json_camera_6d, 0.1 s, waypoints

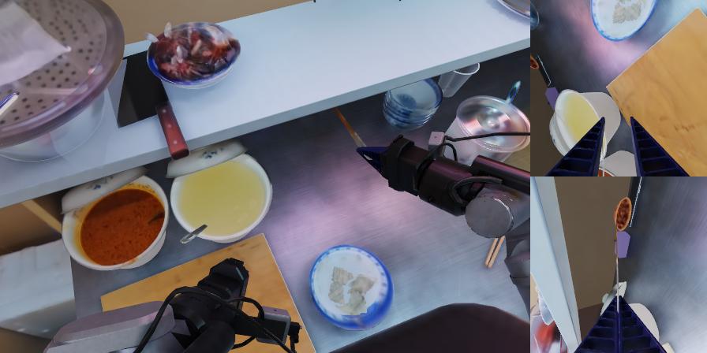R 208 -56 769, -57 -43 70, 28 70 65, 3. L -38 185 624, 32 0 95, -22 97 8, 34. Camera 817, 0 -51 -86
{"right": {"position": [0.208, -0.056, 0.769], "rotation": [0.775, -0.569, 0.275, 0.282, 0.701, 0.655], "gripper": 0.003}, "left": {"position": [-0.038, 0.185, 0.624], "rotation": [0.922, 0.229, -0.313, -0.215, 0.973, 0.078], "gripper": 0.034}}

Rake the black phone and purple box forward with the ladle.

{"right": {"position": [0.198, -0.077, 0.793], "rotation": [0.778, -0.566, 0.275, 0.279, 0.702, 0.655], "gripper": 0.000}, "left": {"position": [-0.038, 0.184, 0.624], "rotation": [0.923, 0.227, -0.312, -0.214, 0.974, 0.075], "gripper": 0.035}}
